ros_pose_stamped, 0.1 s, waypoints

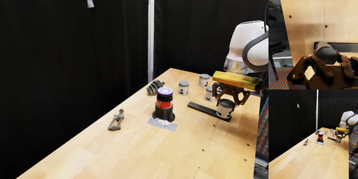R 446 -88 59, -1 1 -100, 100 -5 -1, 58. Camera 412 612 475, 53 -69 -48, -80 -60 -3
pose: {position: {x: 0.4462, y: -0.0879, z: 0.0587}, orientation: {x: -0.725, y: -0.688, z: -0.001, w: 0.008}}
gripper: {position: 0.0580}

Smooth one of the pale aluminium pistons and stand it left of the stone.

pose: {position: {x: 0.4642, y: -0.0869, z: 0.0587}, orientation: {x: -0.730, y: -0.684, z: 0.000, w: 0.003}}
gripper: {position: 0.0171}
